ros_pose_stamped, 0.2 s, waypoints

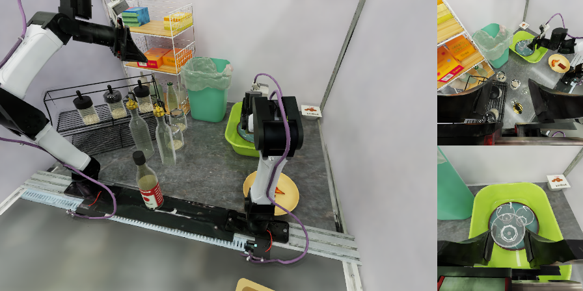R 442 -239 137, 95 -5 -32, -5 -100 1, 63. L 311 170 412, 64 -69 -33, -73 -68 1, 83. Camera -359 -259 682, 72 17 -68, 23 -97 0
right_pose: {position: {x: 0.4424, y: -0.2390, z: 0.1367}, orientation: {x: 0.811, y: -0.019, z: 0.584, w: 0.017}}
right_gripper: {position: 0.0630}
left_pose: {position: {x: 0.3107, y: 0.1696, z: 0.4124}, orientation: {x: 0.749, y: -0.323, z: 0.529, w: 0.233}}
left_gripper: {position: 0.0832}

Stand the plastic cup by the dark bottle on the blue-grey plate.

right_pose: {position: {x: 0.4580, y: -0.2536, z: 0.1225}, orientation: {x: 0.790, y: -0.107, z: 0.601, w: 0.062}}
right_gripper: {position: 0.0396}
left_pose: {position: {x: 0.3108, y: 0.1696, z: 0.4122}, orientation: {x: 0.749, y: -0.324, z: 0.530, w: 0.233}}
left_gripper: {position: 0.0835}
